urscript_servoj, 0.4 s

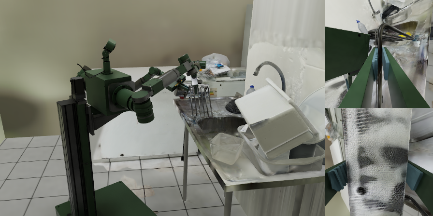R joints 13 103 -27 -32 122 47 78, 813 55 101, 48 41 -78, -43 -66 -61, 74. L joints -136 -86 127 -97 -64 59 46, 680 -14 139, 26 -92 -28, -91 -13 -40, 8. Torso joints 572. Base. Head -30 31. Camera -610 -1469 703, 56 76 -34, 81 -59 0
servoj([0.2331, 1.8040, -0.4759, -0.5548, 2.1274, 0.8190, 1.3541]) # right
rq_move(37) # right
servoj([-2.3725, -1.4941, 2.2241, -1.6935, -1.1169, 1.0297, 0.8055]) # left
rq_move(231) # left
set_torso([0.572])
set_base([0.000, 0.000, 0.0000])
set_head([-0.5174, 0.5490])

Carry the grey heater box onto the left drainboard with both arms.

servoj([0.2293, 1.8035, -0.4774, -0.5589, 2.1238, 0.8106, 1.3535]) # right
rq_move(159) # right
servoj([-2.3650, -1.4934, 2.2237, -1.6934, -1.1168, 1.0246, 0.8142]) # left
rq_move(255) # left
set_base([0.000, 0.000, 0.0005])
set_head([-0.5160, 0.5488])
